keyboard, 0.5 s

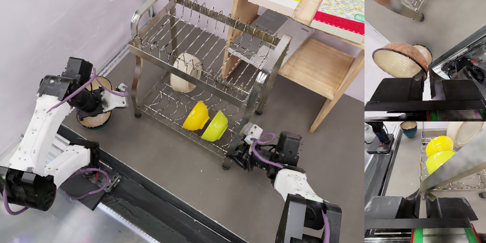R 147 877 407, -81 30 51, 54 2 84, 13. L -283 826 526, 24 91 33, 16 30 -94, 10. Camera 984, 0 86 51, 100 0 0

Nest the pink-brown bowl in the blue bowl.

R> x13 L> a22 f14 w9 j6 x10
